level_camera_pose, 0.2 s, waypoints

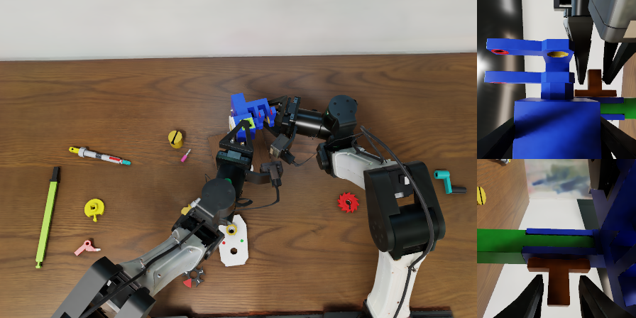R 43 731 412, -97 -1 24, 0 -100 -1, 28. L 13 685 339, 26 -1 97, -1 100 1, 52. Camera 932, 0 93 38, 100 0 0
R511683353403499524500400499028 L503671335526499597499600501052

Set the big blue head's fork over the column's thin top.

R511683353403500524500400499030 L503671335526499597499600501077
